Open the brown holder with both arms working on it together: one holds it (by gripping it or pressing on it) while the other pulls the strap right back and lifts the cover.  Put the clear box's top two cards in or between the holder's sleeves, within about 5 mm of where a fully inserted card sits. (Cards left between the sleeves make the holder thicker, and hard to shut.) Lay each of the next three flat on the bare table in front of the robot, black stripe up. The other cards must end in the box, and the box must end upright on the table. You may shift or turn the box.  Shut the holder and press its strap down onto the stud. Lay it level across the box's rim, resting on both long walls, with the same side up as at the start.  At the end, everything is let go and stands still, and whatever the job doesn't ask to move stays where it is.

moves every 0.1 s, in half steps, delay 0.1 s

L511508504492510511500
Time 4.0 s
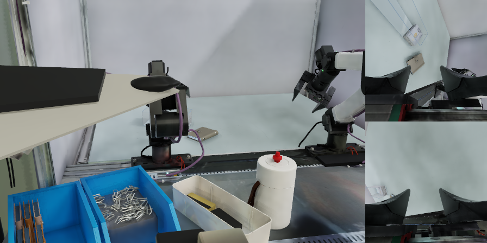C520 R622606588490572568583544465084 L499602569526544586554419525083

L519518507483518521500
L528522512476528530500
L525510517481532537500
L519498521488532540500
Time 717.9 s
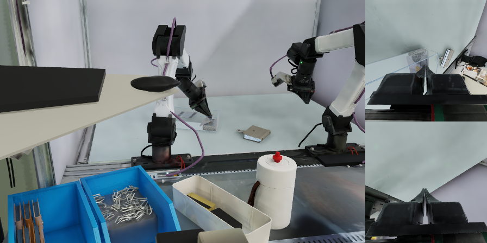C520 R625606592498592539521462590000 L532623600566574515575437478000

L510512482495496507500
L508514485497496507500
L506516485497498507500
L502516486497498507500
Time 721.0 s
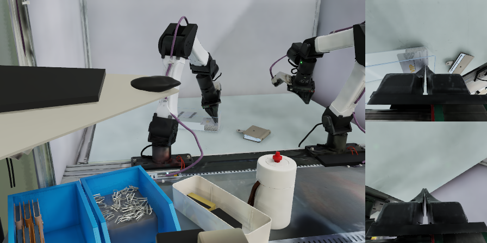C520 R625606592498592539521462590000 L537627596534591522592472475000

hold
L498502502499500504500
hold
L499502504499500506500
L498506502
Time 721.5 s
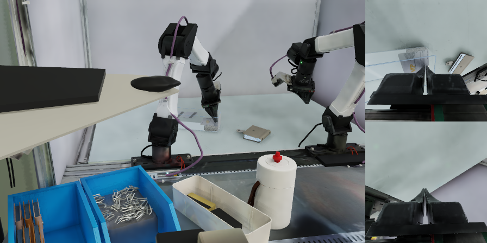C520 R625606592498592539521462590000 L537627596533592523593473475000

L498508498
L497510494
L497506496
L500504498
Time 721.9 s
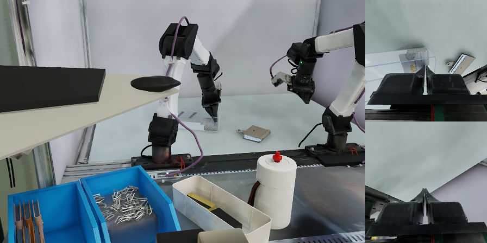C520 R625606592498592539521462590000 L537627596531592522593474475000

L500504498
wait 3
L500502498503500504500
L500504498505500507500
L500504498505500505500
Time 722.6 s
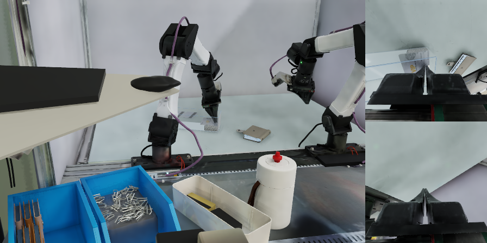C520 R625606592498592539521462590000 L537627596530593522594475475000

hold
L496502501
L496502503
L496502501
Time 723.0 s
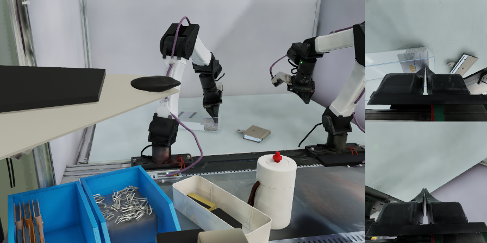C520 R625606592498592539521462590000 L537628596529593523594478474000

hold
hold
hold
hold
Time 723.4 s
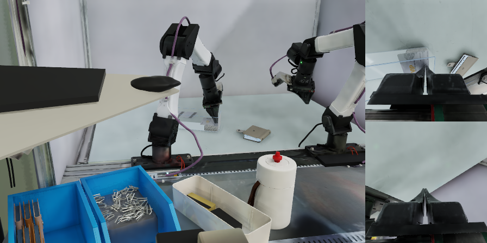C520 R625606592498592539521462590000 L537628596529593523594478474000

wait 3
L498500500
L498498500498498498500
L498498500495498497500
L498498500495498495500
L498498500495498495500
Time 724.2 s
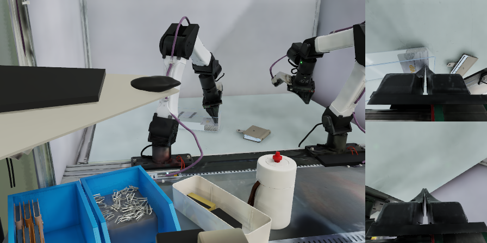C520 R625606592498592539521462590000 L537628596529593524594477474000

hold
hold
hold
hold
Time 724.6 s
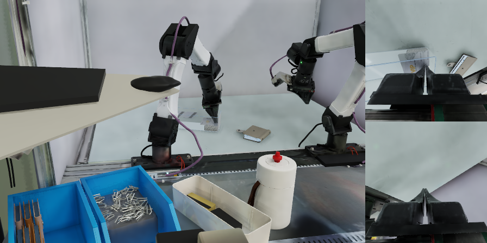C520 R625606592498592539521462590000 L537628596530592523594476475000

hold
hold
L504498497
hold
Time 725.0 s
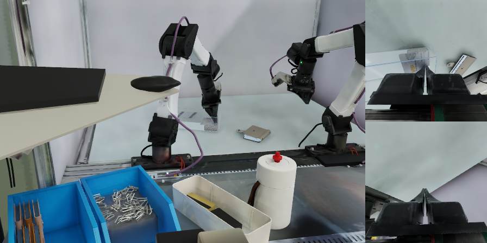C520 R625606592498592539521462590000 L536628596531592523594475475000

hold
hold
hold
L503498504
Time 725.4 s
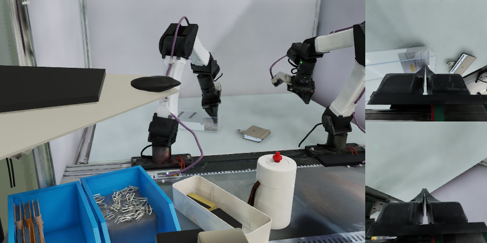C520 R625606592498592539521462590000 L536628595531593522594475476000

L503498504
L501498504
L499496504500500498500
L497496505
L495498505499498496500
L493498505
L493498505
L493498505500498498500
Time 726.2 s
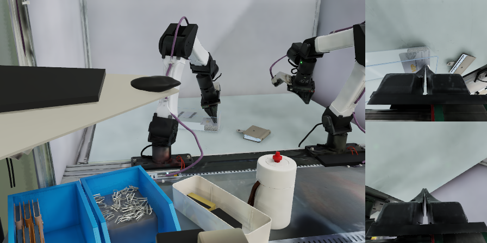C520 R625606592498592539521462590000 L536628596532592521594473477000

L492498503
L492498503
L494498503
L496498503
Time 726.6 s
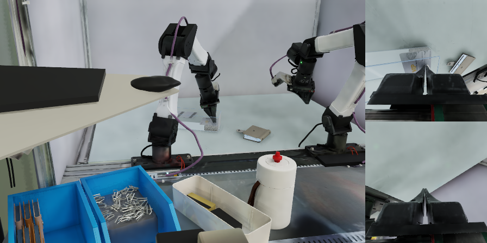C520 R625606592498592539521462590000 L535628596532592521594473478000

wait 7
L498500500
L494498503500498500500
L492498503
L490498503
L494498503
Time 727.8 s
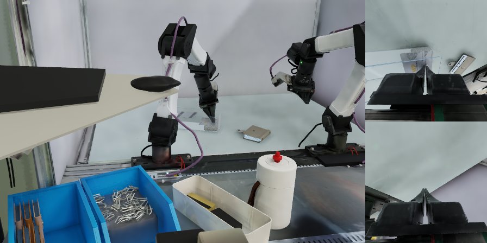C520 R625606592498592539521462590000 L534628597532592521594472479000

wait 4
L508498499
L512498496502504498500
L512498496
L510500497
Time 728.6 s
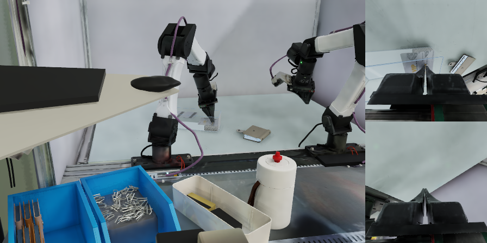C520 R625606592498592539521462590000 L533627597532592521594472479000

L508500499
L506500499
L506500499
L506500499
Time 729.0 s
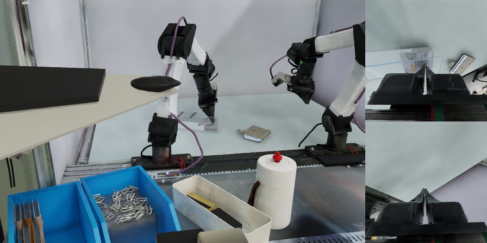C520 R625606592498592539521462590000 L534627597532592521594472479000

L506500499
L506500499
L504500499
L504500499
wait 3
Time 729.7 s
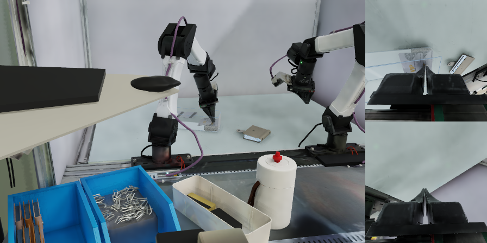C520 R625606592498592539521462590000 L534627597533592521593472478000

hold
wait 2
L503496495500502502500
L507490493503506504500
L503478495503506504500
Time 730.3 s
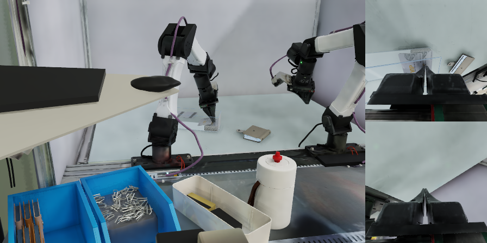C520 R625606592498592539521462590000 L535627597533592522593472478000

L496470499
L461468512
L432468522
L431468526
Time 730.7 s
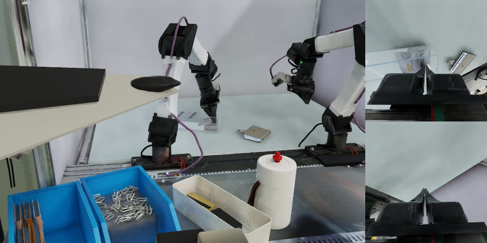C520 R625606592498592539521462590000 L534627596533592520593473474000

L420478530
L419488526
L426494521
L443510512
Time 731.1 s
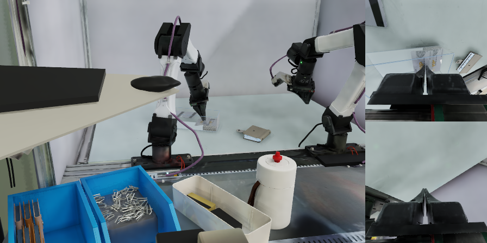C520 R625606592498592539521462590000 L523626600532592522593473476000

L464524503
L483524496
L493528495
L498528500
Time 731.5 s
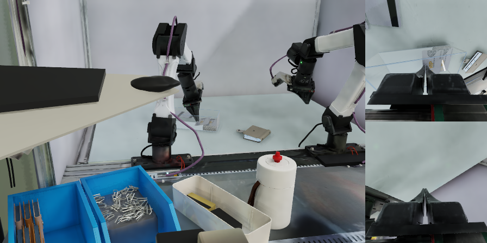C520 R625606592498592539521462590000 L518628601532592522593473474000

L504526499
L508522497
L512516496
L511514494
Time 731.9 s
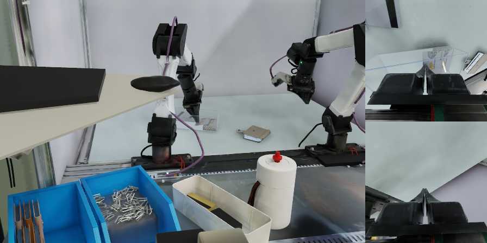C520 R625606592498592539521462590000 L518629602533592523593473474000

L513512492494498501500
L515510492494496501500
L515508490494496501500
L515506490494494501500
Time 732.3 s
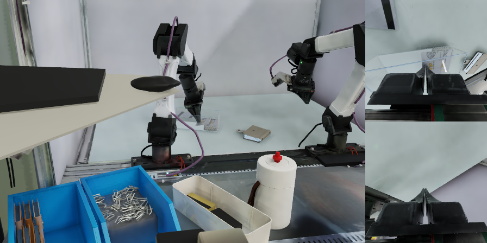C520 R625606592498592539521462590000 L520629601533591524592473472000

L513504492494494501500
L513504492494494501500
L509504493494494501500
L505504493494494501500
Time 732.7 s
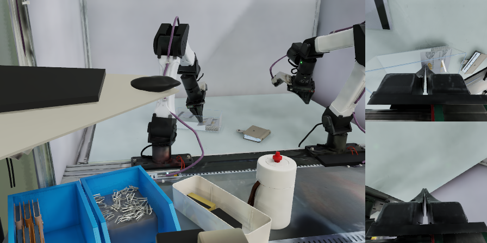C520 R625606592498592539521462590000 L522629601534591523592473472000

L501504496494494501500
L501504496494494503500
L501504496494494503500
L499504496494494503500
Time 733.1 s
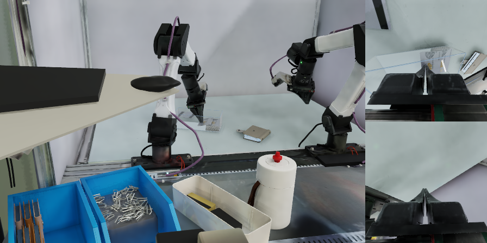C520 R625606592498592539521462590000 L522629601534591523592473472000

L499504496494496503500
L497504496496496503500
L497504496
L498504498
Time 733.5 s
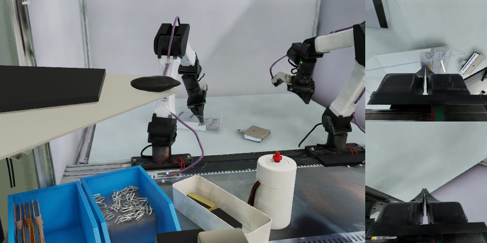C520 R625606592498592539521462590000 L522629600533591523593473474000

L498504498
L498504498
L498504498
L498504498
